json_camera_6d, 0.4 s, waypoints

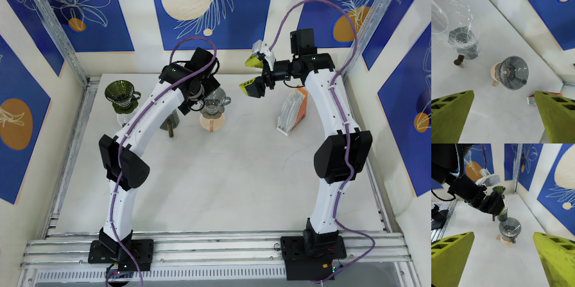R 91 -210 868, -90 2 43, 23 -84 50, 92. L -56 -160 931, 5 -4 100, 76 -65 -7, 92. Camera 967, -1 -51 -86
{"right": {"position": [0.091, -0.210, 0.868], "rotation": [-0.371, -0.549, -0.749, 0.225, -0.836, 0.500], "gripper": 0.092}, "left": {"position": [-0.056, -0.160, 0.931], "rotation": [-0.647, -0.762, -0.001, 0.760, -0.646, -0.069], "gripper": 0.092}}

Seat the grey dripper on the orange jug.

{"done": true}
